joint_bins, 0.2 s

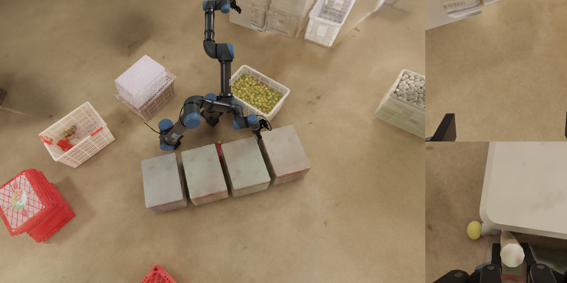R joints -41 -127 -83 -47 91 -19, 465 391 238, 10 21 -97, 98 -16 7, 17. L joints 41 -126 -34 -87 70 41, -530 865 610, -9 49 -87, 99 15 -1, 87. Camera 1175 -363 2165, -41 19 -89, 54 84 -7

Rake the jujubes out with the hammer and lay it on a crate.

132 129 126 127 127 131 1 128 128 128 128 128 128 255
